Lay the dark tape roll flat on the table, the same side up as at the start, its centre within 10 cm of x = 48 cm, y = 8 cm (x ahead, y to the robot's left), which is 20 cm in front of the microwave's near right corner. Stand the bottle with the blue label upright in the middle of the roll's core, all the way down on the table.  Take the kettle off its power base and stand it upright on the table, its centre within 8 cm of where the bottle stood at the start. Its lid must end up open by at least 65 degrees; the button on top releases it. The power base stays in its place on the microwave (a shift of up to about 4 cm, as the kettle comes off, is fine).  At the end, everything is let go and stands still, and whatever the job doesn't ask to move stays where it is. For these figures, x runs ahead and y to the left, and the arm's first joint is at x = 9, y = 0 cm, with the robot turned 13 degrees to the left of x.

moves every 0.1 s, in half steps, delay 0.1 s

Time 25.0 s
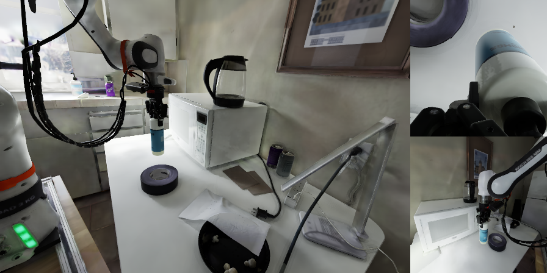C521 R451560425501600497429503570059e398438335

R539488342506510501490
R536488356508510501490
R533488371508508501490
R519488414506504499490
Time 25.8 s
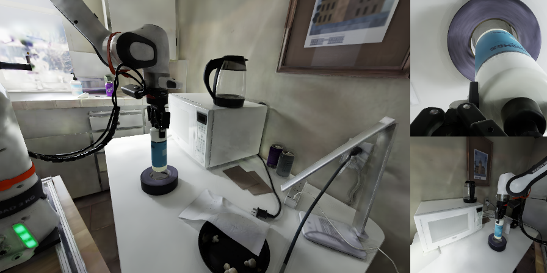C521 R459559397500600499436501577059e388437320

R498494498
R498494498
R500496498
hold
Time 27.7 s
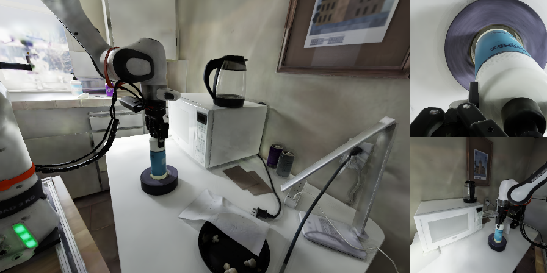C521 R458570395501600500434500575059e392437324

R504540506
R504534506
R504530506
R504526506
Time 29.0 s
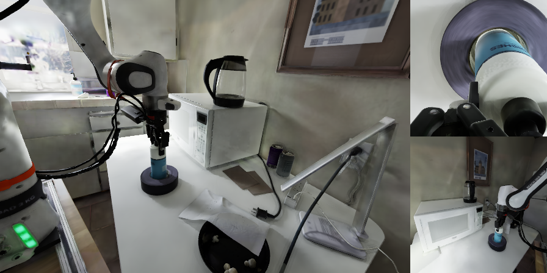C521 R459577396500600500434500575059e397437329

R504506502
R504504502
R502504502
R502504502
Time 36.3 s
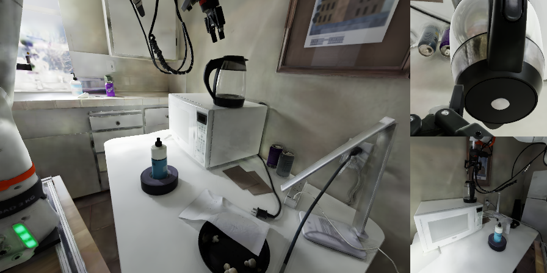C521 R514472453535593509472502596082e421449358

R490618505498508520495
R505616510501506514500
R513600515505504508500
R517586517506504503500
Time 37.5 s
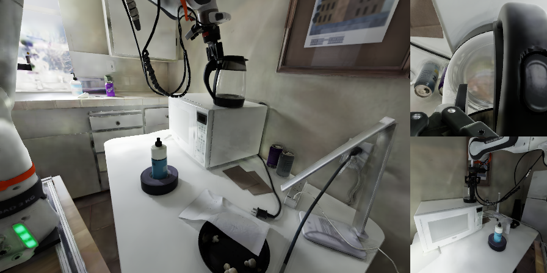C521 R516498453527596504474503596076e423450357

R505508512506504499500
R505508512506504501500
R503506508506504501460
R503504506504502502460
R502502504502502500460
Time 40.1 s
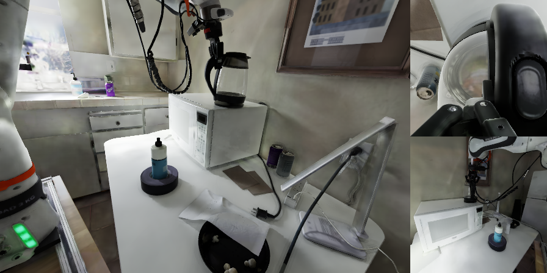C521 R515492453524597505477501597039e423451359

R378418532503480494490
R346436529502478496490
R327446523502476496490
R322450513502478496490
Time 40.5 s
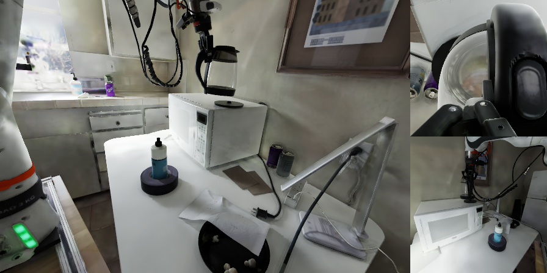C521 R498488461523597507467501594039e418448358

R324450509503480494490
R330452506505480492490
R332452508507480491490
R334454508507480491490
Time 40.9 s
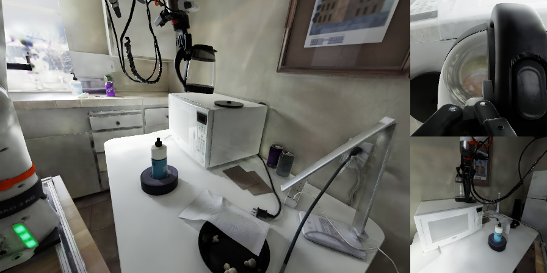C521 R474487465521597509457501590039e409443353

R334454510507482491490
R336454512507482491490
R337454514507482491490
R339456516507480491490
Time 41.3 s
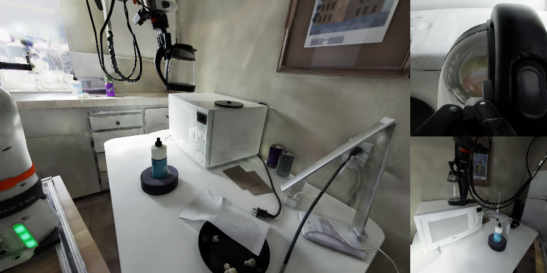C521 R449487469520597511448501586039e401441349

R341458516509480493490
R349482515509480493490
R359504514509480493490
R390544505507482491490
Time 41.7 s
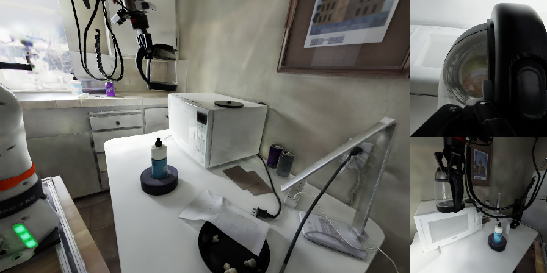C521 R426490474519597514439500580039e397440347

R418574499507484491490
R453598492507486493490
R477608486507488493490
R489608483507488491490
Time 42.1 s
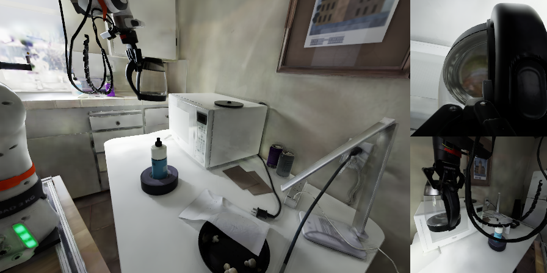C521 R416510475517597515434500575039e395439346

R491604483509488491490
R493602487509488491490
R493602493509488489490
R496598498509486489490
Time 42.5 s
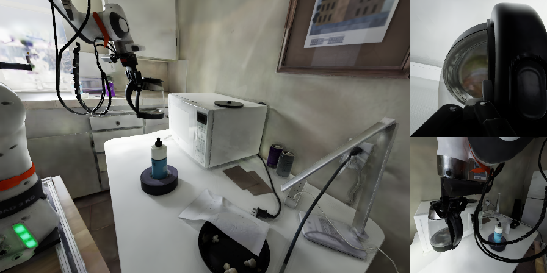C521 R414534473515598516430500572039e396440347

R496596504509488489490
R497580508509488491490
R497566510509490491490
R497544514509492491490
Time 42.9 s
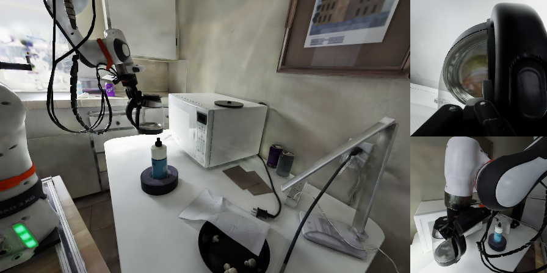C521 R413555471515597517427500568039e398441352

R499530516509492491490
R500514518509492491490
R500506520509494491490
R500496520509494493490
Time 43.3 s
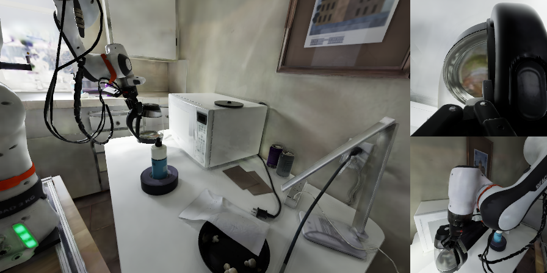C521 R413566470515597517425500566039e401444357

R498490520509494493490
R498476520509494493490
R500466520509496491490
R500456520509496491490
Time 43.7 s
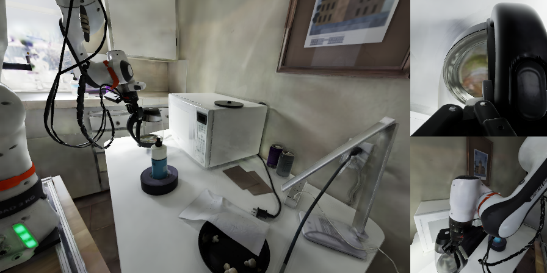C521 R413571470514597517424500566039e403445359

R500452520509496491490
R500450520509496491490
R500450520509496491490
R499452516507498493490
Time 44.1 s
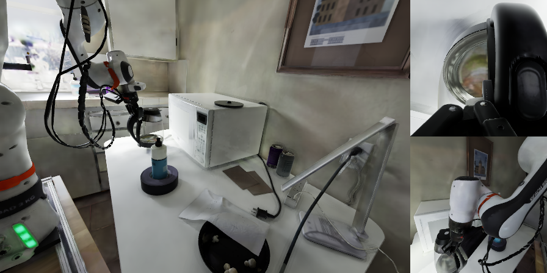C521 R413570471515597519424500565039e403445359

R497460510505500494490
R496474504
R498490498
R501504492
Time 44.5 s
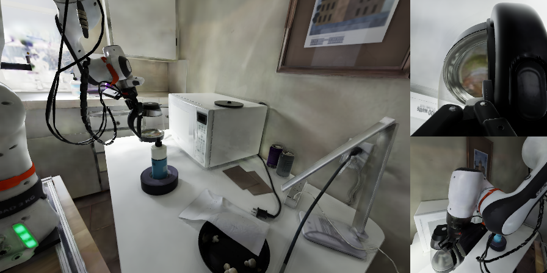C521 R412564474518596523423499564039e401444357

R503510492
R503510494
R502508498
R502506500
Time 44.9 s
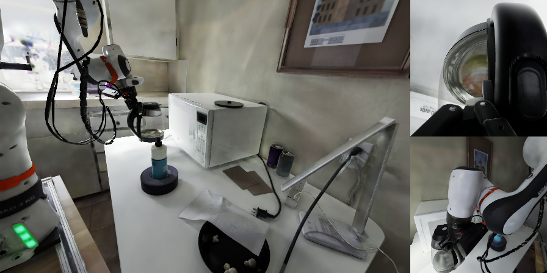C521 R413564473519596521424500565039e401444357

R500504502
R500504502
R500504502
R500504502
R502502502
R502502504
R502500504
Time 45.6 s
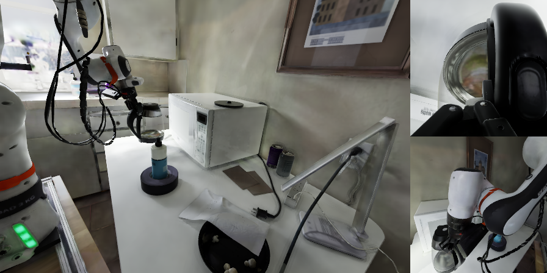C521 R413565472518596521424501565039e401444357

R500498504
R500498504
R500498504
R500520504
R500542504
R498556504
R496562504
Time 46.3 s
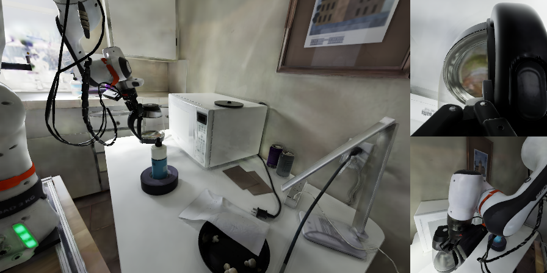C521 R413568472519596521424501565039e402445359

R494556503
R492546503
R492534503
R492524505
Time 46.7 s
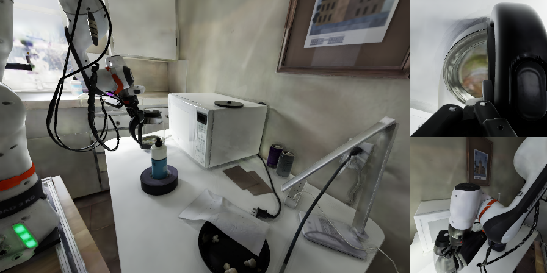C521 R414577472518596520424501565039e405447363

R492518505
R492514505
R492514505
R492516503
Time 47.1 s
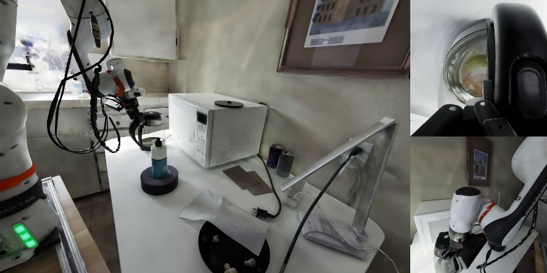C521 R414578472519596521424501565039e405448364

R492514503
R492514503
R492514501
R492514501
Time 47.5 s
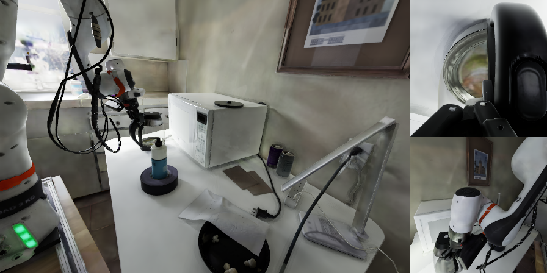C521 R414578473519596521424501565039e405448365

R492512501498500502540
R492512501498498502540
R492512499498498502540
R495516492496500502540
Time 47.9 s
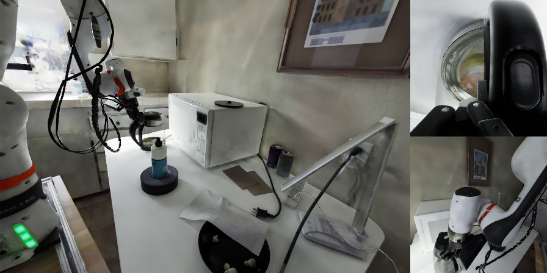C521 R413578474519596523424500564057e405448365

R499520488496500502531
R499520488496500502521
R499514490496500502512
R497506492
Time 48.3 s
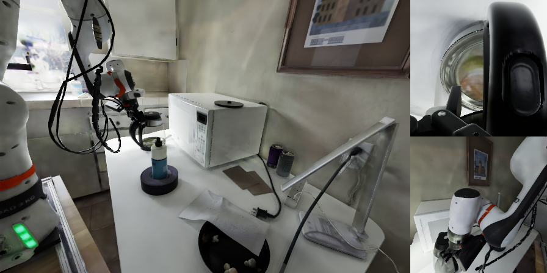C521 R413580473518596521424500565088e406449366

R497500494
R498496496
R498496496
R498496496
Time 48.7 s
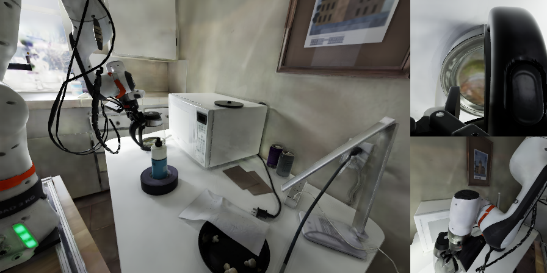C521 R413581473518596521424500565088e406449366

R500496496
R500496496
R500496496
R500468496
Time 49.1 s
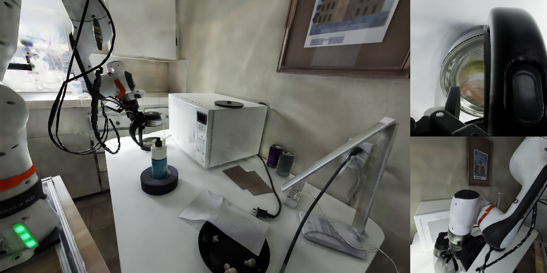C521 R413581473518596521424500565088e405449366

R500440496
R502408496
R505386492
R507374487
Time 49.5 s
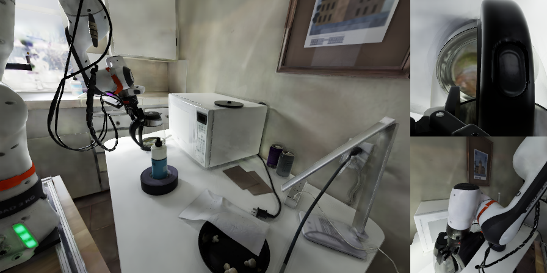C521 R412571474516596522423498564088e403446361

R509370487
R509380487
R509392489
R509430491
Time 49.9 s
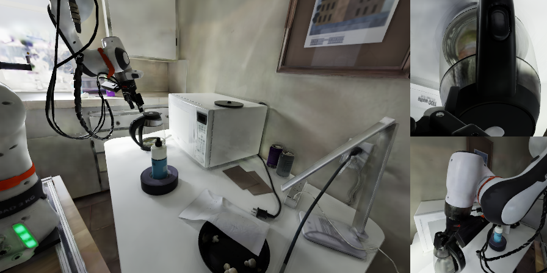C521 R412553474517596522423498564088e398442352

R507464493
R508490495
R508502497
R508504497
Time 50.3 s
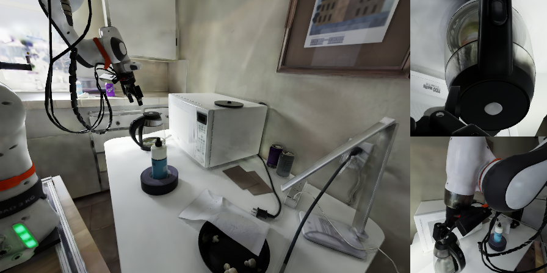C521 R412548473518596523423499564088e396440349

R508502497
R506502499
R502500504
R501500506
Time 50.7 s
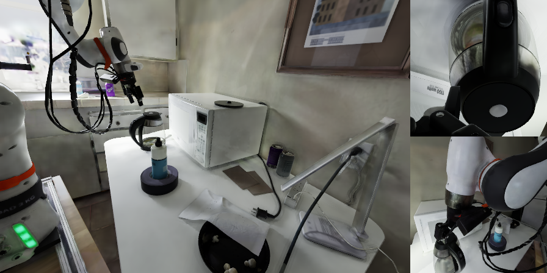C521 R413548472518596521424500565088e396440349

R499500506
R501502506
R500502504
hold
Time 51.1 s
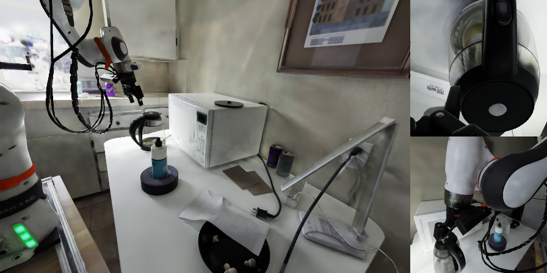C521 R413548473518596521424500564088e397440349

hold
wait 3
R508510525502500498500
R514522551504500496500
R521536581506500496500
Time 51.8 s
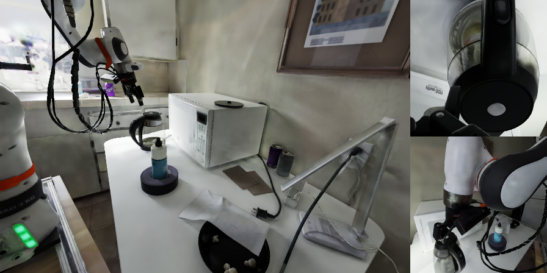C521 R413548475518596521423501564088e398442352

R525548602508502495500
R526552614510502495500
R524554618510504495500
R516546599510504497500
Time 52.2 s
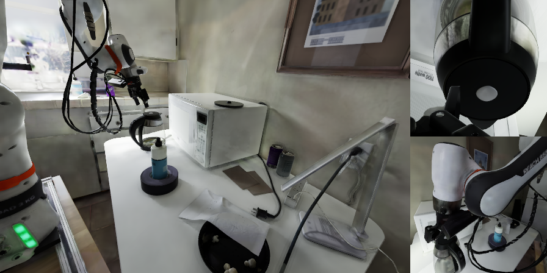C521 R418554487521595523423502564088e403446362

R509536578508502497500
R502526552508502497500
R499518534508502497500
R498514522508502497500
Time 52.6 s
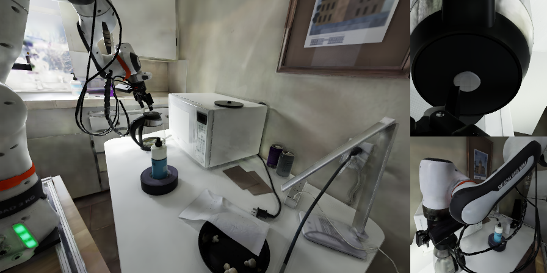C521 R419560495521595524423501564088e407451370

R497512514506502497500
R497514512506502497500
R497514512506502497500
R497516512506502497500
